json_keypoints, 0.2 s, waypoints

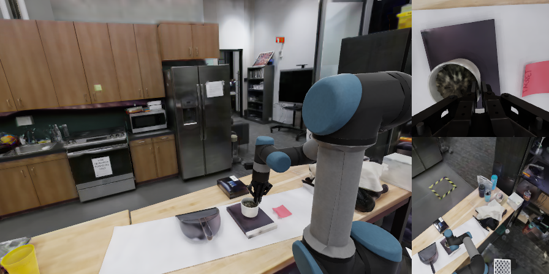R 277 331 103, -5 9 -99, 57 -82 -10, 6. Camera -549 255 677, 89 34 -30, 34 -94 -6
{"arm": {"points": [283.8, 320.7, 222.6, 269.9, 342.0, 104.6, 284.8, 320.5, 101.9]}}

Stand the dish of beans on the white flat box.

{"arm": {"points": [283.4, 320.9, 212.8, 270.9, 339.6, 94.5, 282.2, 323.2, 92.4]}}
